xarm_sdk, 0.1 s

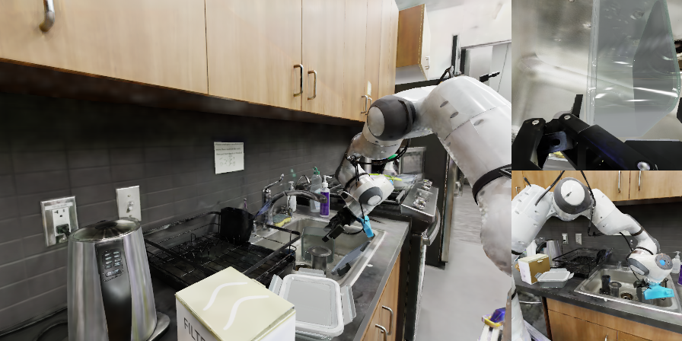R 611 -361 -14, 63 27 -73, -49 86 -10, 88. Camera 51 539 401, 73 -67 -12, -68 -74 -2
arm.set_servo_cartesian([610.5, -361.0, -13.8, -172.1, 42.7, -144.9])
arm.set_gripper_position(849)

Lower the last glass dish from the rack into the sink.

arm.set_servo_cartesian([608.0, -361.4, -10.5, -172.1, 42.7, -145.0])
arm.set_gripper_position(846)
